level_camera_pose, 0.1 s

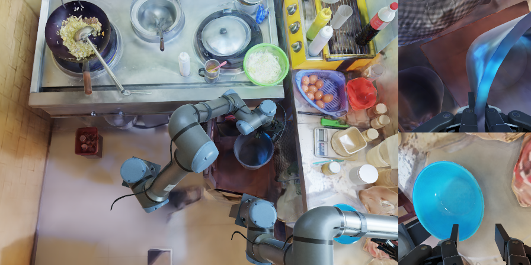R 750 1314 -136, -25 93 25, 66 36 -66, 44. L 332 1562 405, 7 99 -15, -48 -10 -87, 5. Camera 2303, 0 97 26, 100 0 0
R687828216475593525566536434044 L583891351507599485452490413005

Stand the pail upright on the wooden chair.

R687828216474593525566536434044 L586915336501599485437489423000
